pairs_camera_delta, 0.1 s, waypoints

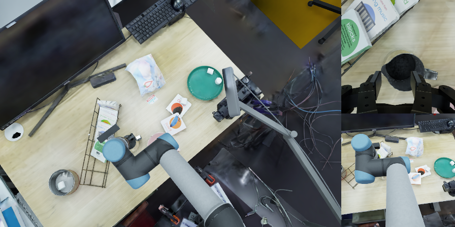R -208 134 1229, -5 3 100, 79 -61 6, 40. Camera 1372, 1 -22 -98

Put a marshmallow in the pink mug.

position x=+78 y=-47 z=+22 rotation rx=+3.0 ry=-0.3 rz=+12.0 grip=+1
